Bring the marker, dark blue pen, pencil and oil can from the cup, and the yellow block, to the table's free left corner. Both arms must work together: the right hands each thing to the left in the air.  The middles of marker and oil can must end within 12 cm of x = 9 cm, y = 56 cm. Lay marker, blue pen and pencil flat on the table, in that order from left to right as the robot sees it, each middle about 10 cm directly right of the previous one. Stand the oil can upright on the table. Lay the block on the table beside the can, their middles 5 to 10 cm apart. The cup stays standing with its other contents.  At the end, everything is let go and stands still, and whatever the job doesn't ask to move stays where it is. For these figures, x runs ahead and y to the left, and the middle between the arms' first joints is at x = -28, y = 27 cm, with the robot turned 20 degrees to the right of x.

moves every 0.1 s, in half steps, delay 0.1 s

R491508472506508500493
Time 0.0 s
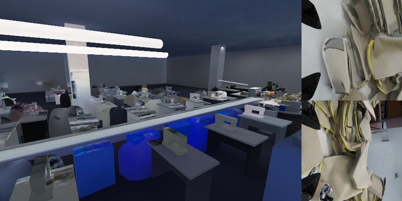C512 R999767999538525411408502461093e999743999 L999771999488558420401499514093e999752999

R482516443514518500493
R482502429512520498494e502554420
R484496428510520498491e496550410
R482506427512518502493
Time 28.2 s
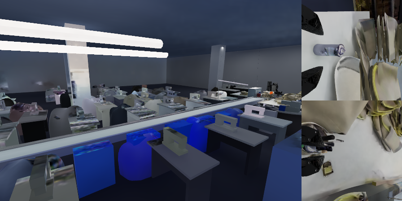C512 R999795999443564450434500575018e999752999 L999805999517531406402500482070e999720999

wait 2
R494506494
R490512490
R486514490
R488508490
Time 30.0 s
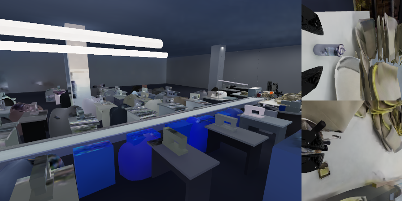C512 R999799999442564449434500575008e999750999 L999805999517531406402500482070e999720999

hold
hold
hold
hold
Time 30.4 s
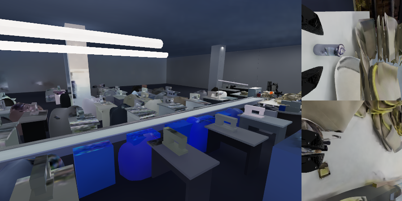C512 R999799999443564449434500575008e999750999 L999805999517531406402500482070e999720999

hold
hold
R498482500
R498462498
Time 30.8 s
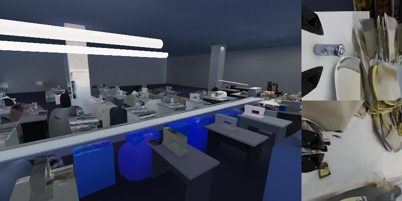C512 R999799999443565450434500575008e999750999 L999805999517531406402500482070e999720999

R494440494
R496430492
R496420492
R498414494
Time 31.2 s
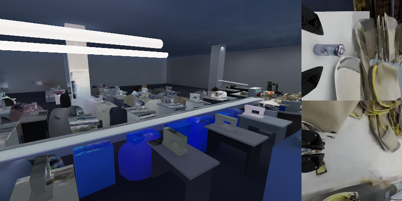C512 R999789999443565450434499575008e999749999 L999805999517531406402500482070e999720999

R498408494e508490484
R498408492e532496487
R520424491496490500500
R540438487498478498500
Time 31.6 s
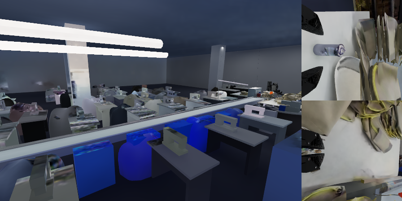C512 R999773999443565449432499573008e999748999 L999805999517531406402500482070e999720999

R538458489498480500500
R522468489496488500500
R518482492498488500500
R514484494498490500500e510502500
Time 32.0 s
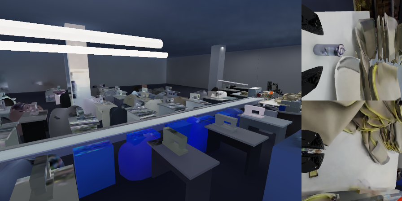C512 R999766999451565442423500564008e999747999 L999805999517531406402500482070e999720999

R512486494498494502500e514502500
R512488496498494500500
R512488496500494500500
R512486496500494500500
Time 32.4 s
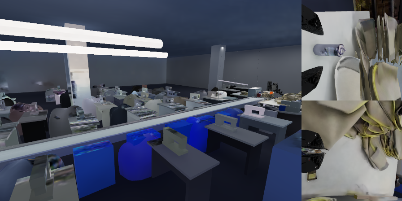C512 R999764999455565439419499559008e999747999 L999805999517531406402500482070e999720999

R506488494
R502490496
R500492498
R498494498
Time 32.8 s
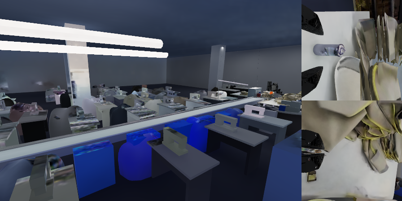C512 R999763999456565438418499557008e999746999 L999805999517531406402500482070e999720999

R498494498
R498494498
R500496498
hold
hold
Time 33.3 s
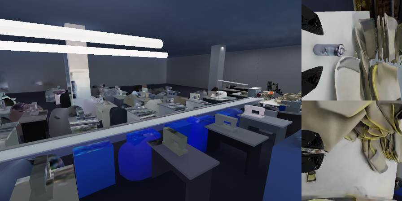C512 R999763999456565438418500557008e999746999 L999805999517531406402500482070e999720999

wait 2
R508502500498496498500e496502504
R534506499498488494500e492502506
R570514502500476488500e490502506
R606518509502466482500e486504508
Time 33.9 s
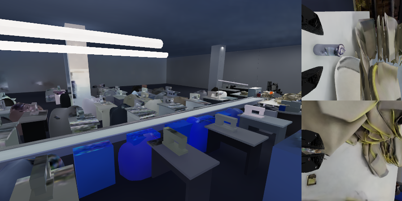C512 R999763999463566434415503552008e999746999 L999805999517531406402500482070e999720999

R633522524503458478500e482504512
R659528544505450474500e478506515
R676532573509444470500e476506517
R685530603515442466500e474506517
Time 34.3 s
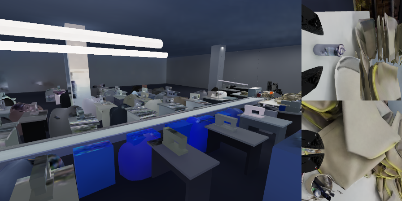C512 R999768999499571430404519521008e999747999 L999805999517531406402500482070e999720999

R684528633519440463500e473506519
R676524661523442463500e471506521
R655518682529444463500e471504519
R637506698531446463500e471502519
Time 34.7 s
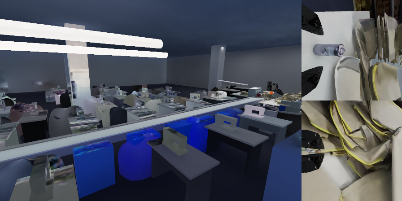C512 R999771999547573451413546486008e999748999 L999805999517531406402500482070e999720999

R607496697533452467500e473502519
R583488688535458469500e478502517
R559480666533466473500e480500515
R540480637529474479500e482500514
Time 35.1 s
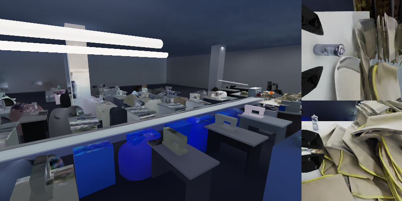C512 R999769999576565489435572474008e999748999 L999805999517531406402500482070e999720999

R525482603520480485500e488500510
R512490558512488492500e492500506
R503496524506496496500e498500502
R500498506
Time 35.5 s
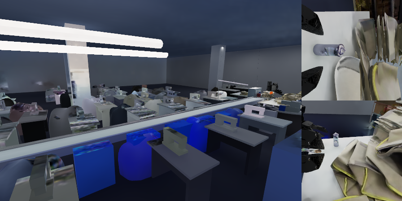C512 R999766999582557506445580477008e999748999 L999805999517531406402500482070e999720999

hold
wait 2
L492502496500502502500e500498500
L465502481500506506500e494500504
L427500462500514514500e486502508
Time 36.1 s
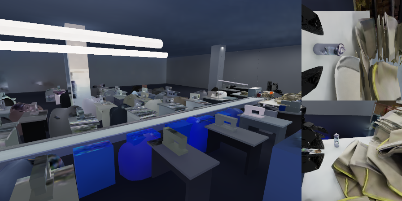C512 R999765999582557507446581477008e999748999 L999806999516531406401499483070e999720999

L396488443498520518500e476504513
L374472433497522520500e470506515
L354456426495526522500e464506517
L344436426493532520500e462508517
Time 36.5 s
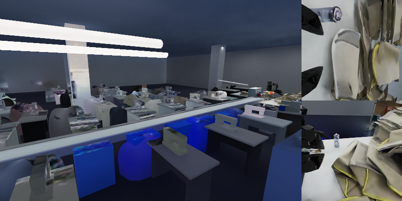C512 R999765999582557507446581477008e999748999 L999804999497532405401485498070e999721999

L344420432494534516500e458508517
L354406440492532512500e456508515
L363400452492532508500e456508513
L377402465494530504500e458508513
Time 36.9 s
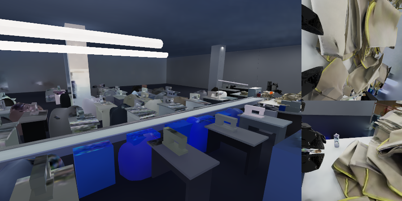C512 R999765999582557507446581477008e999748999 L999789999470528409406475523070e999723999

L395404475496526500500e460506511
L414414486496522498500e464504509
L434428492496518498500e470504505
L454448497498512498500e478504503
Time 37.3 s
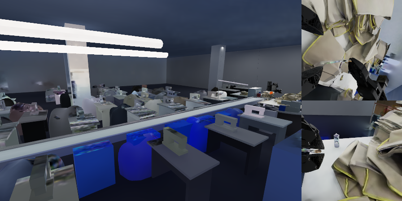C512 R999765999582557507446581477008e999748999 L999771999453526415412475541070e999724999

L476468497498506498500e486502502
L492486500e494500502
hold
hold
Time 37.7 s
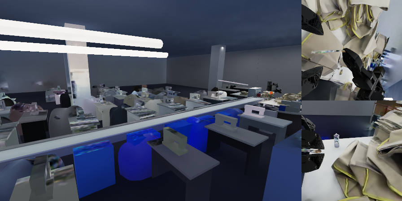C512 R999765999582557507446581477008e999748999 L999766999450526417414476544070e999725999

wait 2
L491506480500500502500e506522486
L468518439504498506500e519566457
L444524410504498506500e530596429
L444512426502502504500e526578435
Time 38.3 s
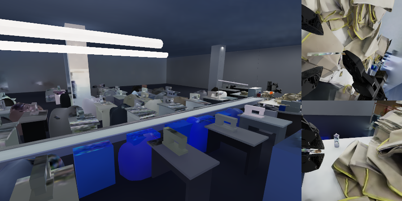C512 R999765999582557507446581477008e999748999 L999769999452527417413473542070e999731999

L467502467e515536464
L490496490
hold
hold
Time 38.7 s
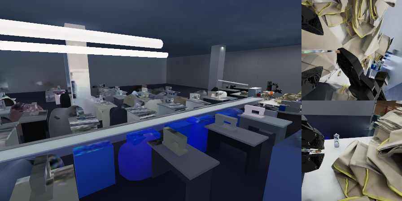C512 R999765999582557507446581477008e999748999 L999770999450527418414472543070e999739999

hold
hold
L498500500500500500460
L500500500500500500460
L500500500500500500460
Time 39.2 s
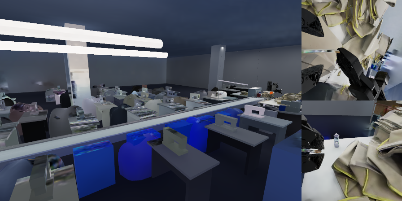C512 R999765999582557507446581477008e999748999 L999770999450527418414472543052e999739999

L500500500500500500460
L500500500500500500469
L500500500500500500482
L500500500500500500493
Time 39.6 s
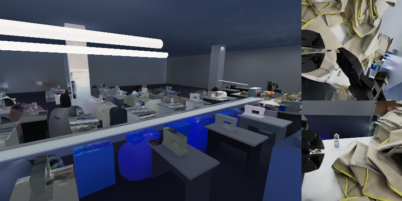C512 R999765999582557507446581477008e999748999 L999770999450527418414472543008e999739999

L500500500500500500493
L500500500500500500493
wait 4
R500500500500500500540
R500500500500500500540
R500500500500500500535
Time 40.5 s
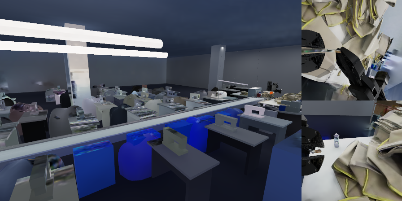C512 R999765999582557507446581477026e999748999 L999770999450527418414472543008e999739999

R500500500500500500517
R500500500500500500507
hold
hold
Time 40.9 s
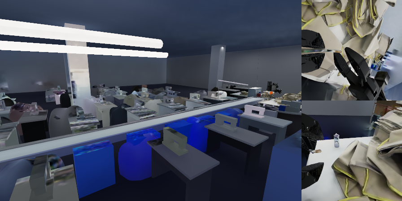C512 R999765999582557507446581477051e999748999 L999770999450527418414472543008e999739999

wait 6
L547562519512488488493e494484516
L654690586541464457493e483444550
L624658581537470465493e485452542
L644664638545470459493e483436548
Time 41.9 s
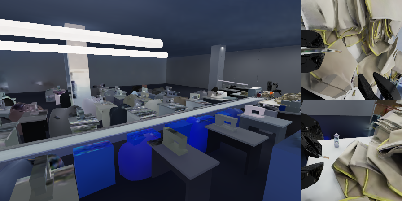C512 R999765999582557507446581477052e999748999 L999791999468547417405482526008e999734999

L656646650541472453493e483436544
L589590608529484477493e487458528
L517516526506498496493
hold
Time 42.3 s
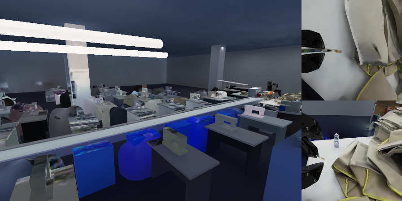C512 R999765999582557507446581477052e999748999 L999813999492568427401500510008e999725999

hold
hold
R500504492498502502500e502500498
R497510466494508506500e506502498
R492520430490518510500e512506500
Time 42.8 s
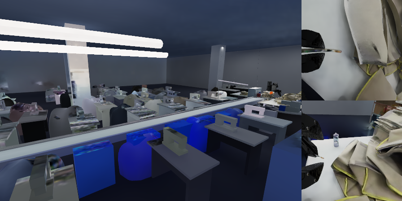C512 R999766999581558505444580477052e999748999 L999813999492568427401500511008e999724999

R485524394488530512500e516508500
R472528367486538514500e520510503
R454532349484544518500e524514505
R433532334483550522500e530514505
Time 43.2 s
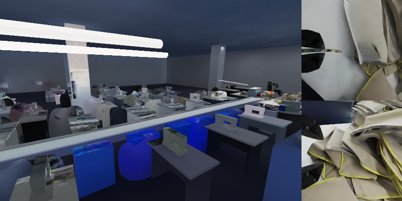C512 R999772999573565480432571484052e999750999 L999813999492568427401500511008e999724999

R411530331485556522500e532516505
R387528333487562522500e532516507
R364530346489564524500e534516507
R348528366491566524500e536514507
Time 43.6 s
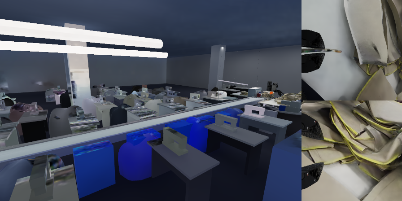C512 R999778999545572446419557509052e999753999 L999813999492568427401500511008e999724999

R335528391495566524500e536514509
R330528421499566522500e536512509
R329528447501564520500e534512509
R339528472503558520500e532510511
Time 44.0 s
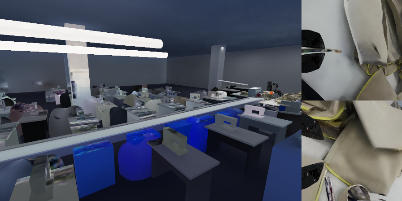C512 R999784999500574432423544547052e999756999 L999813999492568427401500511008e999724999

R354528492504554518500e530510509
R374526509504548516500e528508509
R395524521506540514500e524506509
R417518524506532510500e520504507
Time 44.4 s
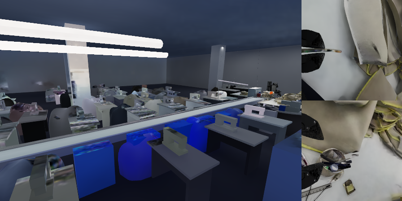C512 R999788999465572440441533574052e999758999 L999813999492568427401500511008e999724999

R441514518504524506500e514504504
R466510513502514504500e510502502
R488506506e504500500
hold
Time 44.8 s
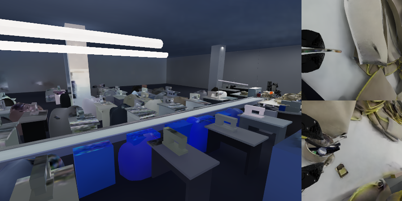C512 R999790999454572448451529582052e999758999 L999813999492568427401500511008e999724999

hold
hold
hold
R498506492502502498484 L498510496
R494512484504502498484 L498522494
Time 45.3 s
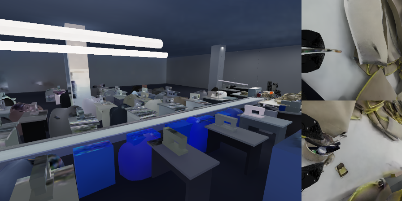C512 R999791999454572448451528583050e999758999 L999813999492568427401500511008e999725999

R493514480504502498471 L498528490
R491514480504504498478e487484472 L498528490
R491514480504504498486e485482470 L496528490
R489510478504502500495 L496528490
